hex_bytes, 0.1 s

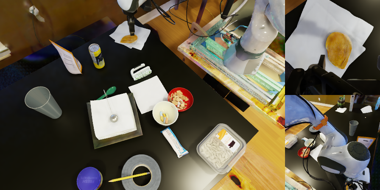R -56 728 773, 3 100 -1, 11 -1 -99, 88. Camera 825, 0 89 45, 100 0 0

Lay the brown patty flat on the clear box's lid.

7FB7ED82E800800800000
